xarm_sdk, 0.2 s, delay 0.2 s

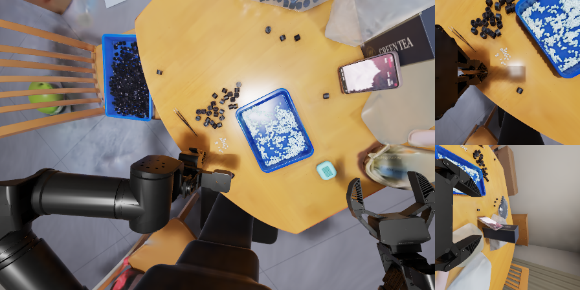R 366 -338 199, 92 25 -31, 26 -97 -1, 94. L 297 93 14, -1 0 -100, -100 9 0, 1. Camera 501 -91 695, -23 19 -96, 4 -98 -20
right.set_servo_cartesian([365.8, -338.0, 199.2, -178.3, -72.2, 13.5])
right.set_gripper_position(850)
left.set_servo_cartesian([296.6, 92.8, 14.0, 179.7, -0.3, -95.2])
left.set_gripper_position(12)

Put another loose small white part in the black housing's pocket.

left.set_servo_cartesian([298.4, 93.8, 15.0, 179.9, 0.1, -95.2])
left.set_gripper_position(0)
